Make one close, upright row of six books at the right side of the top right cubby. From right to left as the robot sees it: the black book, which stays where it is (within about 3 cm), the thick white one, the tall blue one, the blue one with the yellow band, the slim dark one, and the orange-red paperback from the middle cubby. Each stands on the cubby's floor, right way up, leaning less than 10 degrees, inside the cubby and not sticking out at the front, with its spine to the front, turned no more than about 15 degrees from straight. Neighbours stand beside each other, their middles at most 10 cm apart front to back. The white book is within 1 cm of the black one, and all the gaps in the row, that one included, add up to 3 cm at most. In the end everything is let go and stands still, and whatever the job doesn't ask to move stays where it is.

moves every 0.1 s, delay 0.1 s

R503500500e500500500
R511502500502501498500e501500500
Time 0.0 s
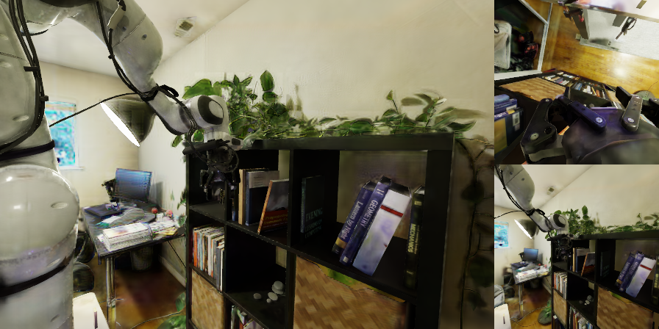C504 R477543412509597476415520549088e414439329

R523503501504503495500e503500500
R535505500505504492500e504500500
R543506498506504490500e505500501
R549506497508504489500e506500500
R553505495510504487500e506500499
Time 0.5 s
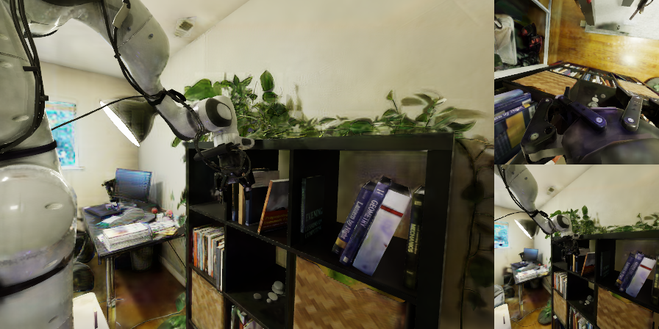C504 R493545412519597483421525556088e416439330

R556503494510504486500e507500499
R556503492511504486500e508500500
R554502490512503487500e509500500
R549500488513502487500e508500498
R543499487513501488500e508500498
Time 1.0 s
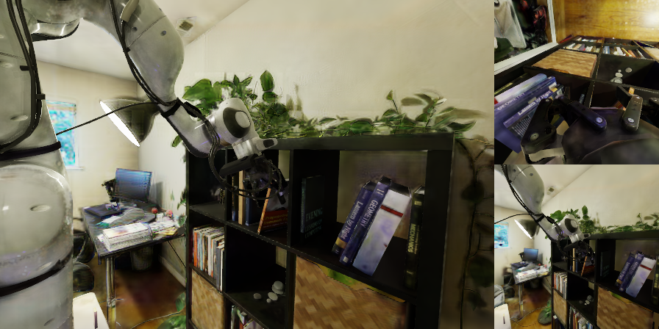C504 R522545407542591501433530567088e420439329

R536499488514500489500e509501498
R529499487514499491500e509501498
R521498487514498492500e508501496
R513497488514497493500e507501496
R506497488515496495500e507501496
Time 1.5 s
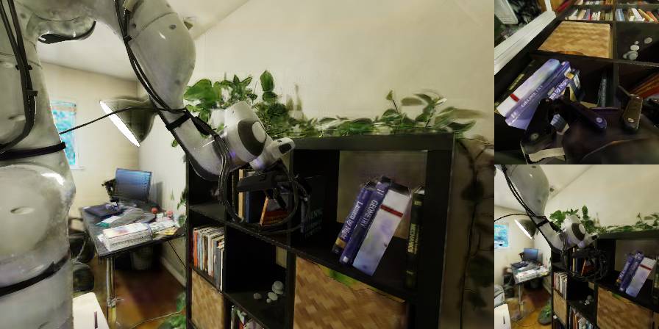C504 R538544401556579523437524574088e424440328

R500498488514496497500e507501496
R496496489513496498500e506501496
R492496492512496499500e506501497
R490496491512496499500e505501498
R489497493510496500500e504501498
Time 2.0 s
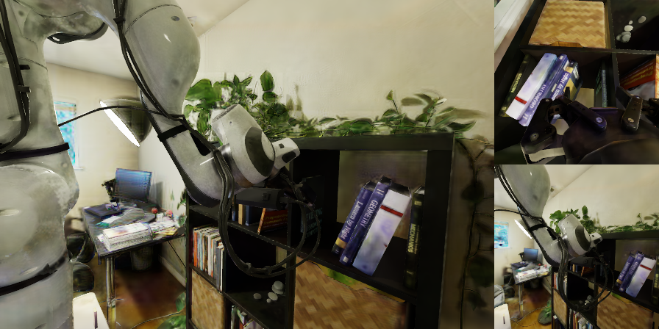C504 R537542395558568545433508574088e427440325

R489497495508497501500e502500498
R493496496506498501500e502500498
R497497497503499500500e501500499
R498500500e501500500
hold
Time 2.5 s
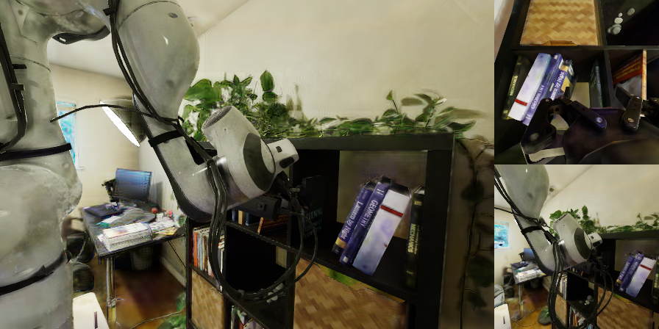C504 R533541393555563554430500572088e428440325

hold
hold
hold
R508510502509509509480
R516520504517519518480
R520526508520521521463
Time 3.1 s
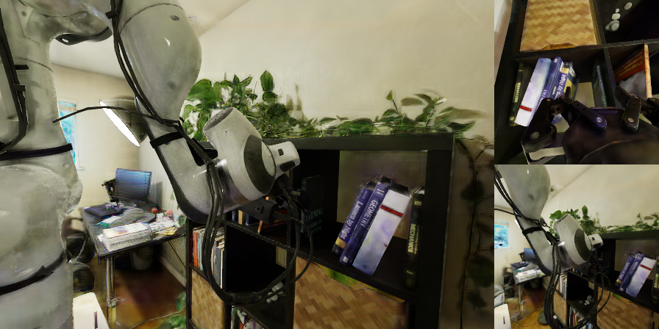C504 R535543392555564554439487578081e430441326

R521522510520521521473
R520520508519521521463
R520522507519521521473
R519522509520521521463
R519521509520521520473
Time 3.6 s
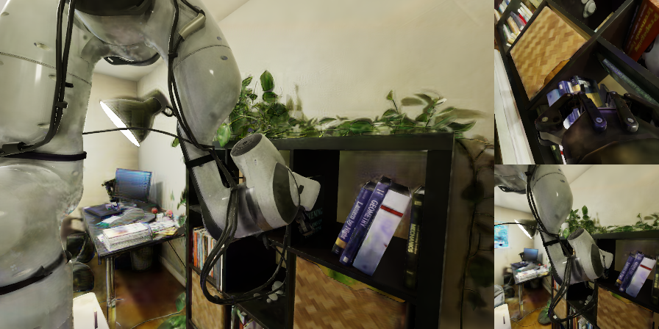C504 R545556396552565555488441580031e448447334

R524524515517519518475
R528528522515516517485
R534531534513513515494
R539530537512512513500
R535525535508509508500
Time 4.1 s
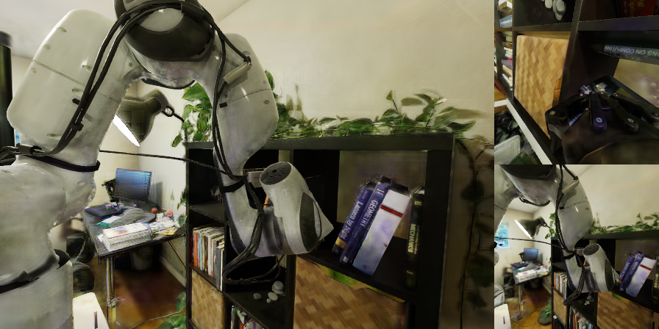C504 R559570407549565558533424556000e466459336

R529521532504505504500e526528504
R521513523501503502500e517519501
R518508517
R513503505500501500500
R510502498
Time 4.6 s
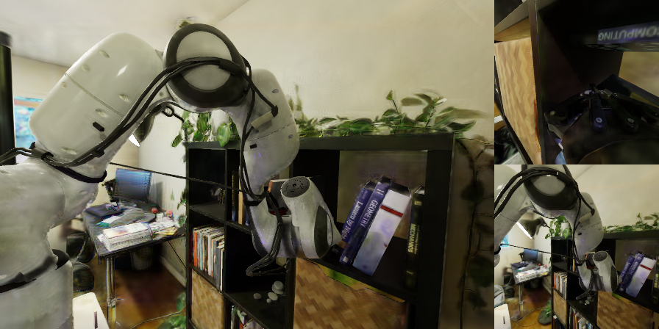C504 R571578420550565558542424549000e478471338

R507501493500501500500
R509501490
R510501490499503499500
R511501489499504499500
R509502490499504499500e500500498
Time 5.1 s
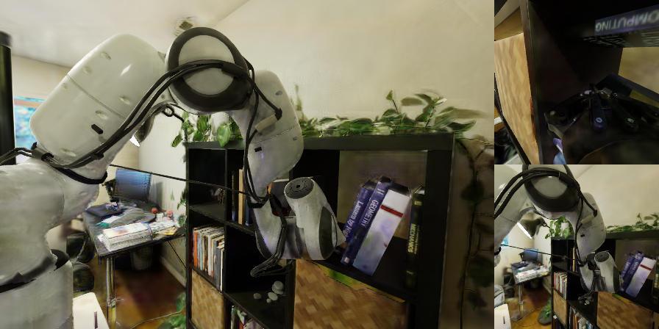C504 R573578419550564558543423547000e479472337

R508502491499503500500e501500495
R509502490
R510502489
R511502488
R512502487
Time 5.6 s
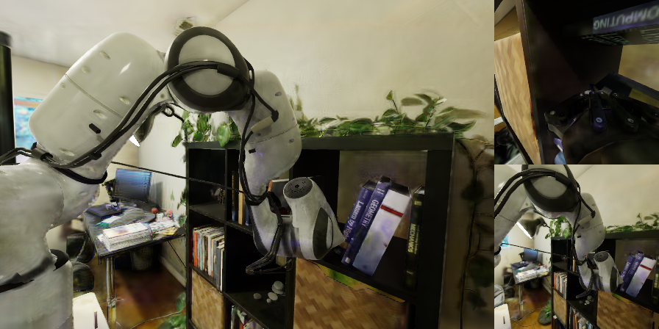C504 R573577419551564558544423546000e479472337

R513502486498502499500
R514502486498503499500
R515502486498503499500
R516502485498503499500e503503492
R516503485498502499500e504503490
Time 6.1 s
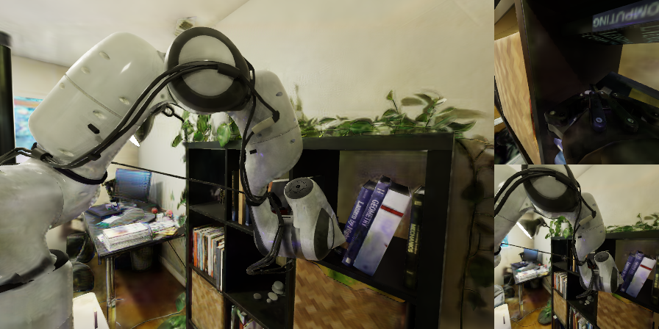C504 R574577418551564558544423546000e479472336

R500500500500500500500
hold
R496500503
R496501502
R497501501
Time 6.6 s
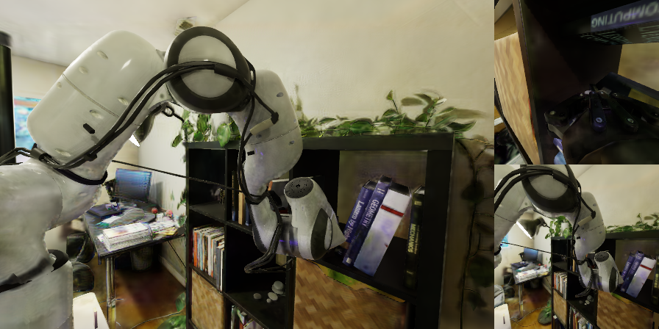C504 R573577419551564558544423546000e479472335

hold
hold
hold
hold
R505501494
R510502489
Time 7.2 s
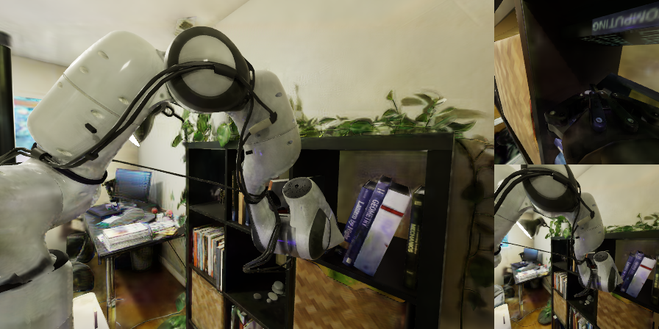C504 R573577419551564557544423546000e479472336

R509502490
R509503492
R509503491498502500500
R510503490497503500500
R511503489497503500500
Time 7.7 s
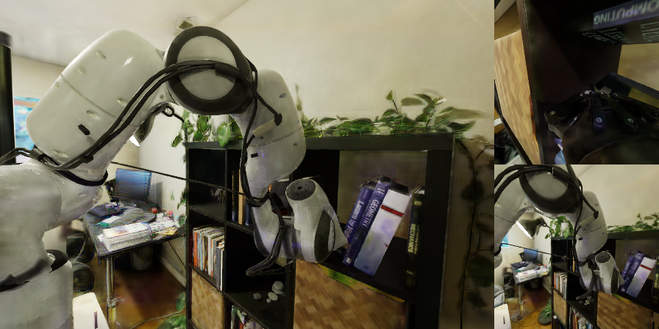C504 R574577418550563559544423546000e480473334

R512503488498503499500
R512503487498502499500
R513504487498502499500e503503495
R514504486498503499500
R515504485498503499500
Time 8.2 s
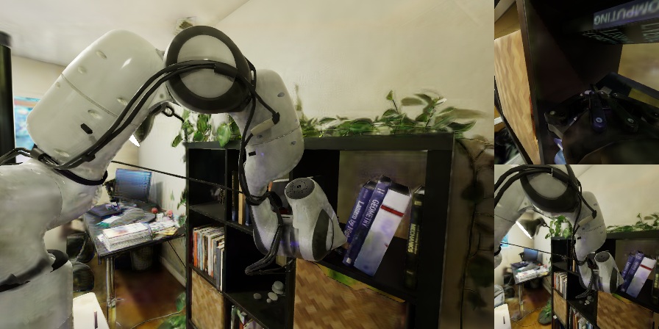C504 R574577418551564558544423546000e479472334

R516504484497503499500
R500500500500500500500
R500500500
R496500503
R496501502
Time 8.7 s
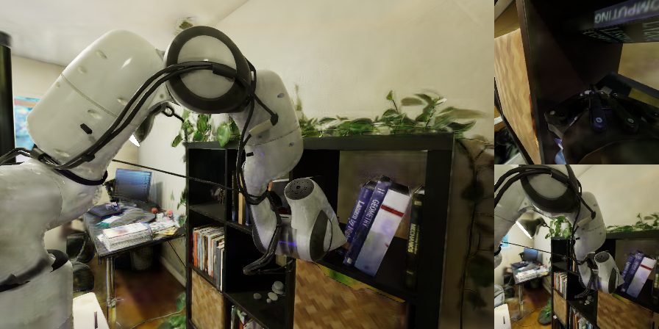C504 R574578418551564558544423546000e479472335

R498500502e498498504
hold
hold
hold
hold
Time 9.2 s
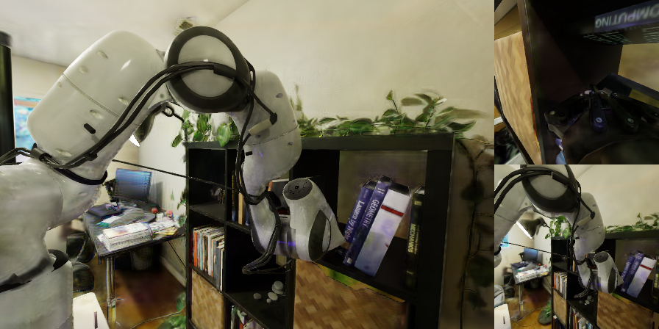C504 R573578418551564558544423546000e479472335

R508501494
R516501488
R515501489499501500500
R514502489
R514502489497504499500
R514502488498503499500
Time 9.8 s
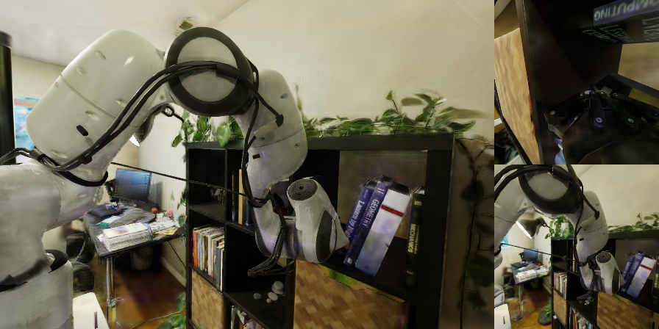C504 R575578418550564559544423546000e480473333

R514502487498503499500e501501497
R514502487498503499500
R514502486498504499500
R500500500500500500500
R500500500
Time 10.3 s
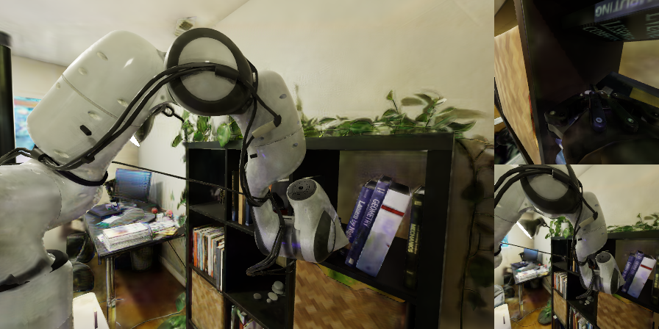C504 R575578417551564558544423546000e480473334

R496500502
R497501501
R497500503
hold
hold
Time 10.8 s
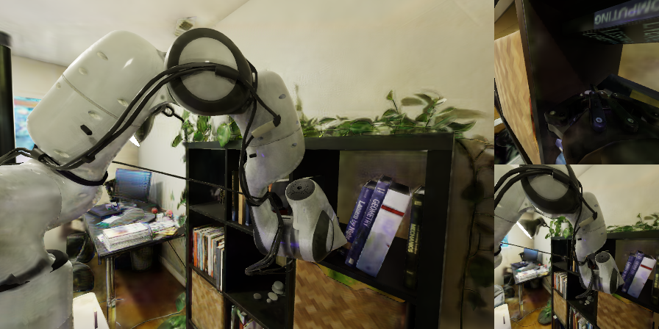C504 R574578418551564558544423546000e480473334

hold
hold
R506500495
R512500490500501500500
R511501492
R509501493
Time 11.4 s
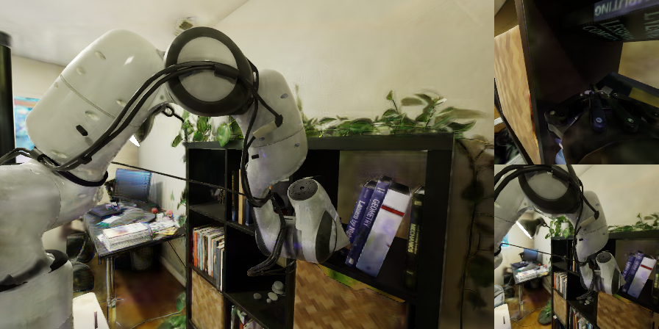C504 R575578417551563558544423546000e480473333

R510501493498502499500
R510502492498503499500
R511501492498503500500
R511501491e501501497
R511501490
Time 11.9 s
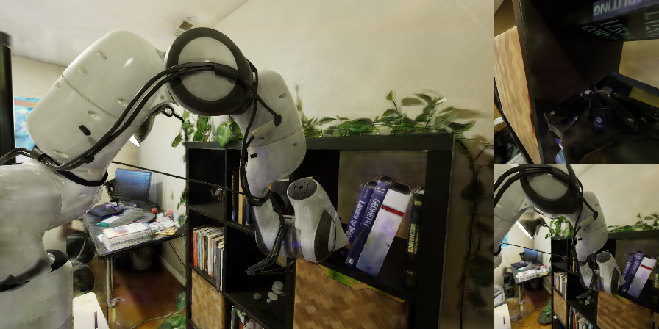C504 R575578417551564557545423546000e480473334

R512501489499503499500
R512501489499503499500
R513501488498503499500
R514501488498503499500
R514501487498503499500
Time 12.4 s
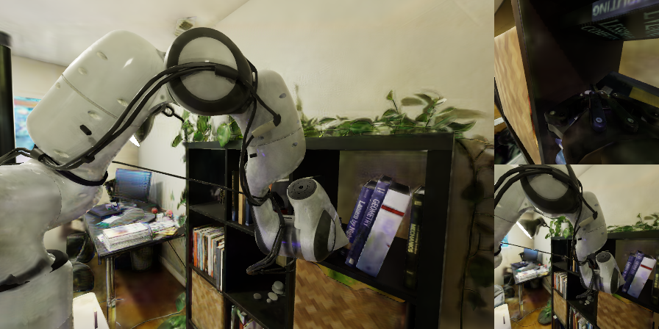C504 R576578417551564557545423545000e480473334

R514501487498503499500
R514501487498503499500
R514502487498503499500
R514502487498503499500
R513502487498503499500
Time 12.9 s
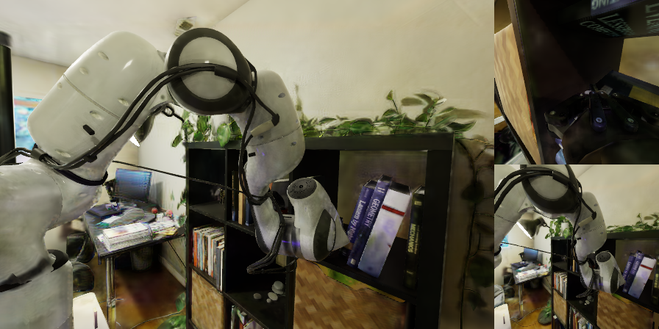C504 R577578417552564556546423545000e480472335

R514502487498504499500
R514502487498504499500e501501497
R500500500500500500500
R500500500
hold
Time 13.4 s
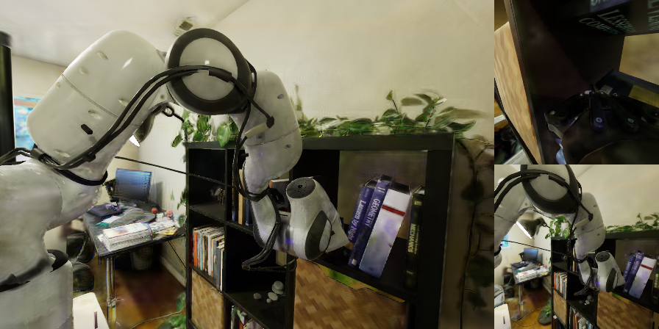C504 R577578416553564555546423545000e479472335

hold
hold
Re499500507
Re499500507
hold
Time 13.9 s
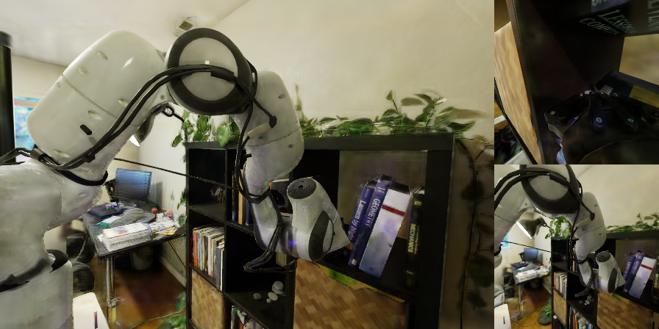C504 R577578416553564556546423545000e480473334

R506500495
R512501491499501500500
R512501491
R513501490
R513501490499503499500
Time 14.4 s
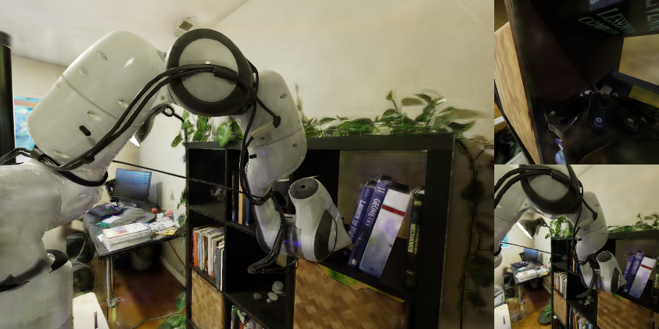C504 R578578416552564556546423545000e480473334

R512501490499503499500
R512502490499503499500
R511502489498503499500
R511502489498503499500
R511502489498503499500
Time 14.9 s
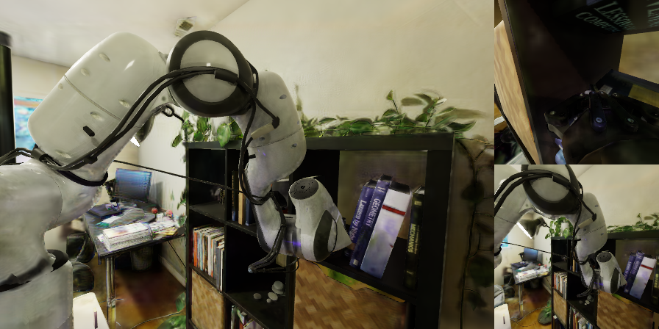C504 R579578416553564555547423543000e480473335

R512501488498503499500
R512501488498503499500
R513502488498503499500
R512502488498503499500
R512502488498503499500
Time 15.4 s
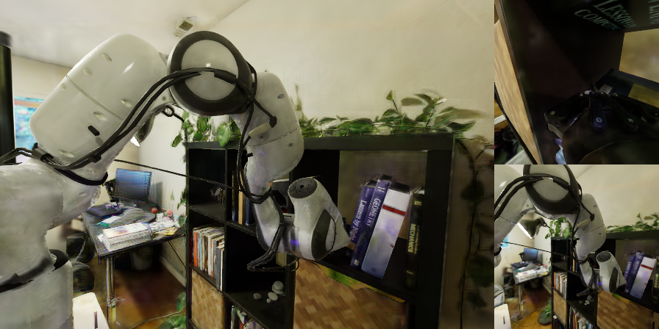C504 R579578416554564554548423543000e480473337

R512501488498503499500e501501499
R511501488498503499500e501501498
R511501488499503499500
R511501489499503499500
R512501489499503499500
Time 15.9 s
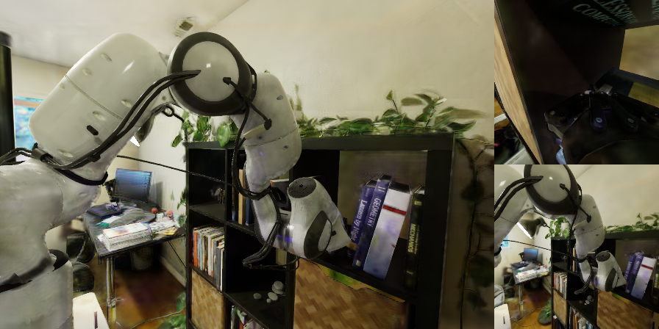C504 R580578415556564552548423543000e479473337

R512501489499503499500
R512501489498503499500
R500500500500500500500
R500500500
hold
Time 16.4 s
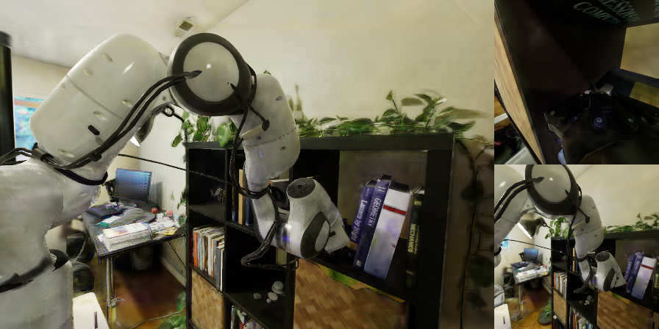C504 R580578415556565552549424542000e479472337

hold
hold
hold
hold
hold
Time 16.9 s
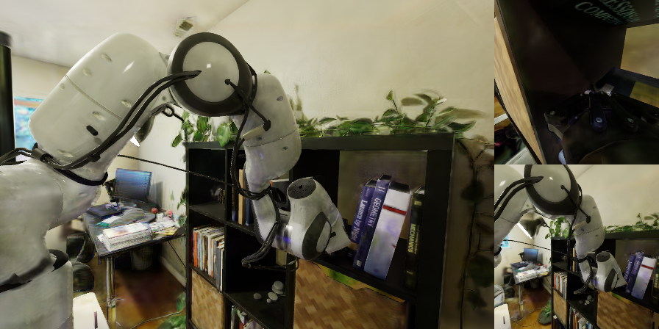C504 R580579415556565552549424542000e480473336

hold
R507499497
R513499493500501500500
R513499492
R512499491499503499500
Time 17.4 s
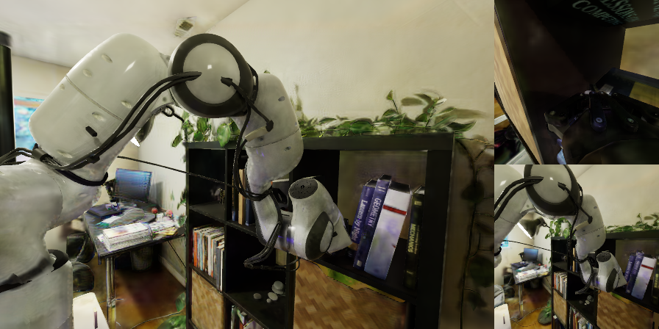C504 R581578415555564553549424542000e480473336

R511500491499503499500
R511500491498504499500
R510500491498503499500
R510500490499504499500
R510499490499503499500
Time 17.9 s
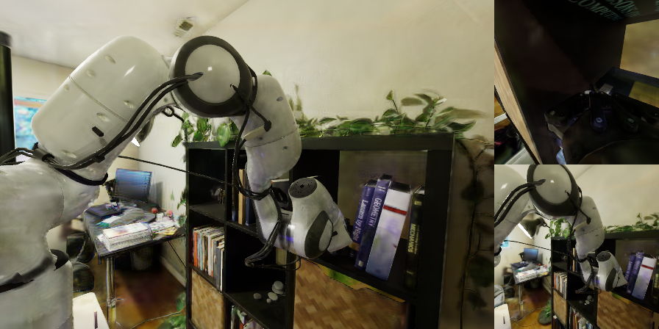C504 R582578415557565551550424541000e479473338

R510499490499503499500
R511499489499503499500
R511499489499504499500
R511500489498504499500
R510500489498504499500
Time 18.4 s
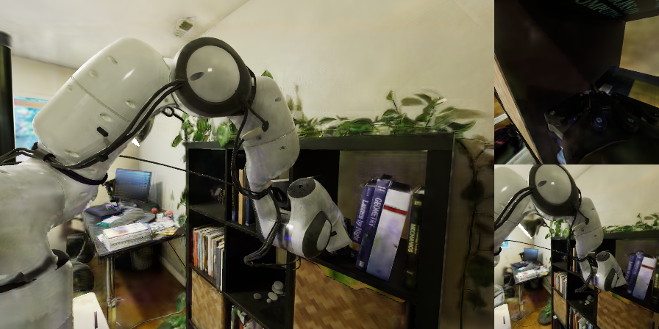C504 R583578415559564549551423540000e479473340

R510500489498503499500
R510500489499503499500
R511499489499503499500
R511499489499503499500
R511500489499503500500
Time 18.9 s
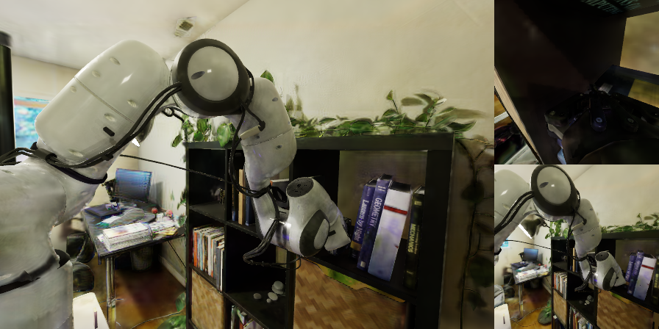C504 R584578414560564548551423539000e478473343

R510500490499504500500
R510500490499504499500
R510500491499503499500
R510500490e502501498
R510500490499503500500
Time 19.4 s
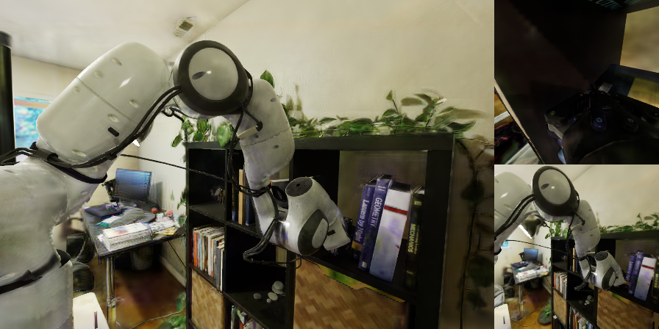C504 R584578414561564546552424538000e477472344

R511500490499503500500
R511500490499503499500
R510500491499503499500
R510500491499503499500
R510499492499503499500
